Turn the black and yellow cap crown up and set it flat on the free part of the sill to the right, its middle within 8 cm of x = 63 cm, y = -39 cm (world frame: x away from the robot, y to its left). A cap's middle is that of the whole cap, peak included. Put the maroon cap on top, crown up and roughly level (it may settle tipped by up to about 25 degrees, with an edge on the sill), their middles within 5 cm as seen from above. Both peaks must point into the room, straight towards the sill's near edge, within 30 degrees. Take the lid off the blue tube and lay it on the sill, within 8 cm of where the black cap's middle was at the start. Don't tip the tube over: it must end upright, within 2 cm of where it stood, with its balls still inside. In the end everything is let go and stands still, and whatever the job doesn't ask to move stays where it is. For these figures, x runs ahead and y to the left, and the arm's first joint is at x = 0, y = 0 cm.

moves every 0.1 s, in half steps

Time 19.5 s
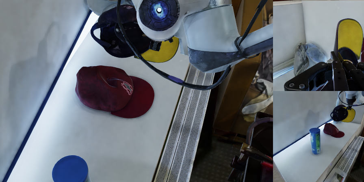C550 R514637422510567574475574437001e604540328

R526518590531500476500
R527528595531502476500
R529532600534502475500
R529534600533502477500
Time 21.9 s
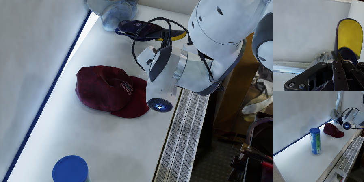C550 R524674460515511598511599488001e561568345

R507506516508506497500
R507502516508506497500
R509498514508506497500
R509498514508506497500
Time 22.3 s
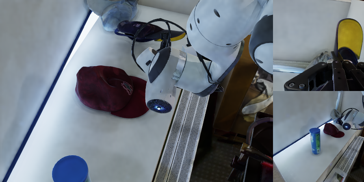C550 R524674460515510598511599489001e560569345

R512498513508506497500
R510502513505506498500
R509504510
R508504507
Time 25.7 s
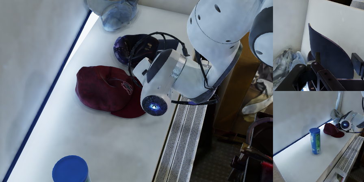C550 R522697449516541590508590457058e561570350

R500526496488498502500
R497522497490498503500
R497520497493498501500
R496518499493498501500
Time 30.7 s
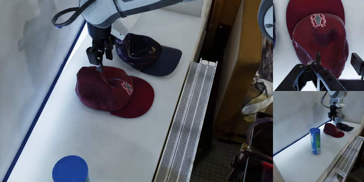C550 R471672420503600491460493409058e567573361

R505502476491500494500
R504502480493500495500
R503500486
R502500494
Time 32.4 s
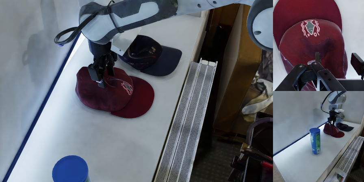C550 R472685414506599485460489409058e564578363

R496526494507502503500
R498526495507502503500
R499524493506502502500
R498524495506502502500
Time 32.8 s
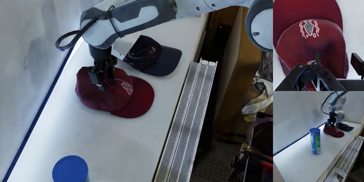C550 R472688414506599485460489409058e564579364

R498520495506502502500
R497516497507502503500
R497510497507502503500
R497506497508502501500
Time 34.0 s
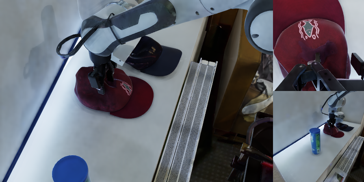C550 R471691413505599488460491409058e563579363

R504496501
hold
hold
hold
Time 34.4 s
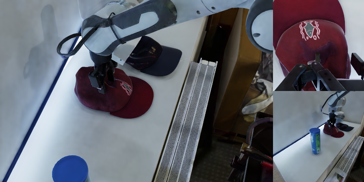C550 R472690413505599488460491409058e564578362

hold
R498500499500500500460
R498500499500500500460
R498500499500500500460
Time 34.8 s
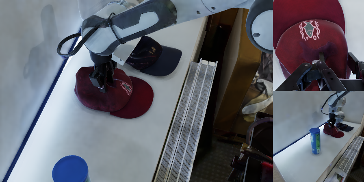C550 R472690413505599489460492409040e564578362

R498500499500500500460
R500504500500500500464
R500504500500500500466
R500506500500500500469
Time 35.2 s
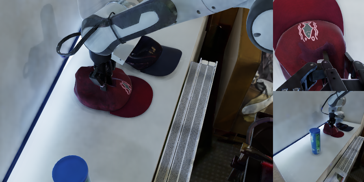C550 R472690413505599489460492409030e564578362

R500506500500500500470
R500506500500500500471
R500506500500500500471
R500506500
R500504500
R500504500
R500504500
R500472500
R500438500
R500406500
R503376499
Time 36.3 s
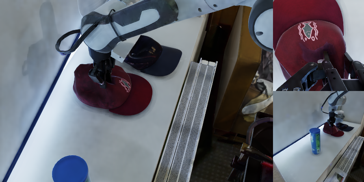C550 R471686414504599490460492409029e564576361

R504358495
R504350495
R503386493
R500424489494502500490
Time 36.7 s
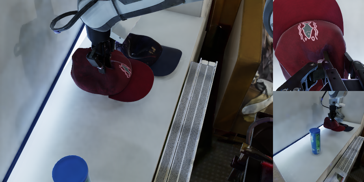C550 R472670415505600491460494409029e567570359

R498458488494502500490
R498476488492502499490
R496478488492500499490
R496478488494500500490
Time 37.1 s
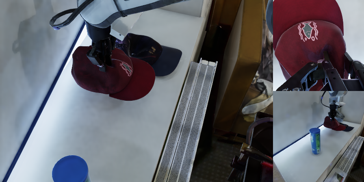C550 R472668414505599490459493409029e568569358

R492478493
R493482495
R494488498
R498494499
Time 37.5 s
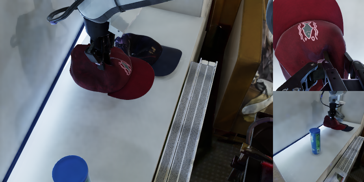C550 R472665413505599489459492409029e568569358

hold
hold
hold
hold
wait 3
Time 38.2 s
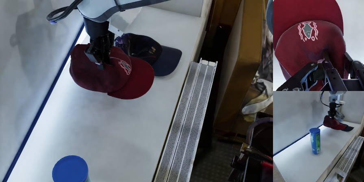C550 R471665413505599489459492409029e568569358

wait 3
R516502526
R530500553
R543498575
R549498588
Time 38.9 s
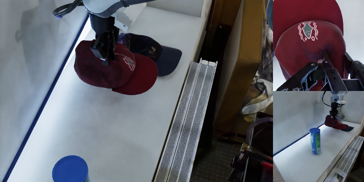C550 R476665420505599489460492409029e569570360

R548498590
R542498588498502499490
R541500585
R539500587
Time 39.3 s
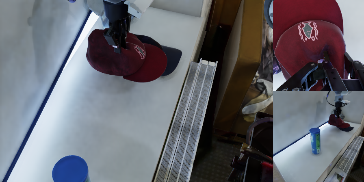C550 R484665433505599488459491409029e572572365

R537502586499502502490
R536502588
R536504588499504502490
R536502588
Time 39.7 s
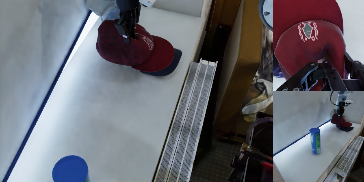C550 R492666445504599487458490410029e573576370

R537506590
R535508590500502500490
R531508584
R519508566500502500490
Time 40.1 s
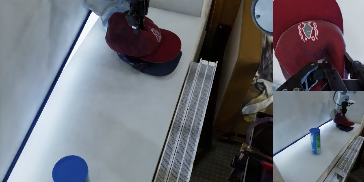C550 R499667457504599487457490410029e574582375

R507520546
R498528532
R496532522
R495524517
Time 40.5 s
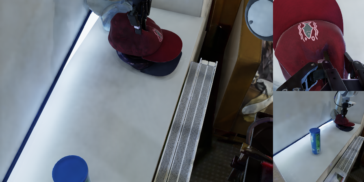C550 R500671461504599486456489411029e574587378

R496520516
R496516516
R497516514
R494516515
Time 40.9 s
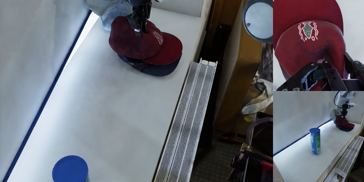C550 R500674461505599485457488411029e573589379

R494518515
R493520517
R493516517
R493512517
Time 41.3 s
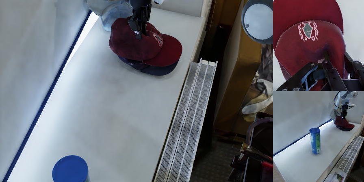C550 R500676461505599484457488411029e573589379

R493510517
R494508515
R494508515
R494508515
R495506513
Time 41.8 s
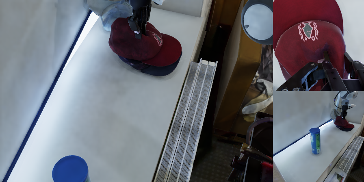C550 R500677462504599486456489411029e573590379

R495504507
R496502505
R495502502
R497502501
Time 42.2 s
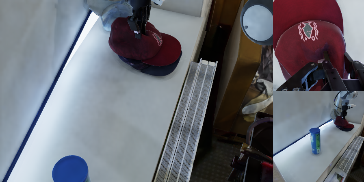C550 R500677462504599487456490411029e573590379

R497500501
hold
hold
hold
R500502500499502502527
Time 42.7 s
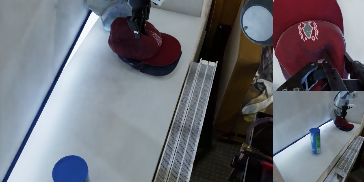C550 R500677462504599487456490411028e572590379

R500502500499502502527
R500502500500500500527
R503500497498500499519
R503498497498500499509
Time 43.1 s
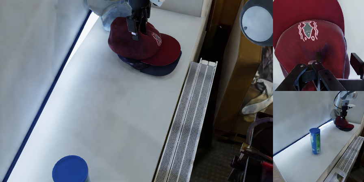C550 R499678463504599487456490411056e572590379

R503494497
R503494499
R503494499
R503496497
R503496497
R504498495
R504498495
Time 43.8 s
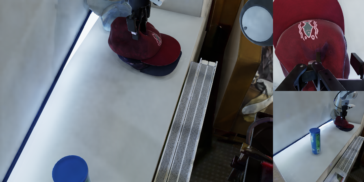C550 R499677463503599487456490411056e572590379

R506452491
R507406488
R512368477
R517348464
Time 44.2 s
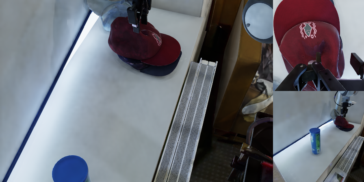C550 R500666462504599487456490411056e573587378

R518362445500500500532
R522384429498500499532
R519434437498502499530
R518472451497502497520
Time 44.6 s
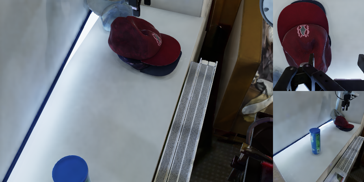C550 R501648457503599487458490410083e576576373

R514498465497504497510
R510510476
R506510481
R504506484
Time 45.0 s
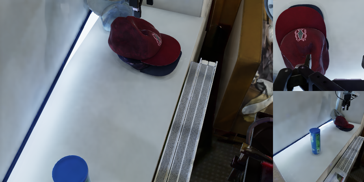C550 R503648455504599486457489410088e577574372

R503502486
R501500492
R500500496
hold
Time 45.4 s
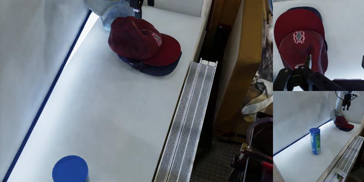C550 R503648453504599486456489411088e578572371

R497504501
R497504503
R497502503
R499500504
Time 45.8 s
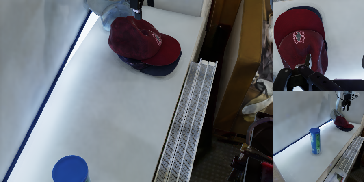C550 R503648453504599486456489411088e578571370

R499500504
R499500504
R499500504
R499500504
R486500492e495500496
R457500461503496499500e484494481
R415498412505494498500e471482458
R370496351508492497500e457468429
R343496289510490496500e452454399
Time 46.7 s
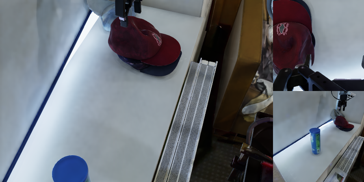C550 R489648440503599488458490410088e574570365

R390494333509492495500e469458416
R400492305510492496500e477448402
R411492277512492496500e489440388
R410496225513492499500e497432367
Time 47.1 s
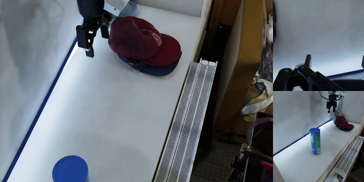C550 R466648406504600492463494407088e568565351

R444496286512494498500e503444396
R461496269511494500500e516442390
R482498265510494502500e530442393
R494500241509494504500e542442390
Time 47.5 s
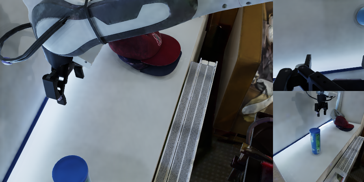C550 R456647371504600496467497406088e566559337

R510502233509492504500e549444393
R527500261507494505500e554450408
R538500319505496504500e554458431
R541500393e545468458
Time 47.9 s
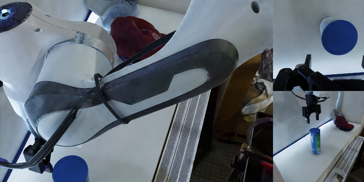C550 R455648327501600499472499404088e571553321

R533500461e533478481
R523500501
R516500515
R511500511
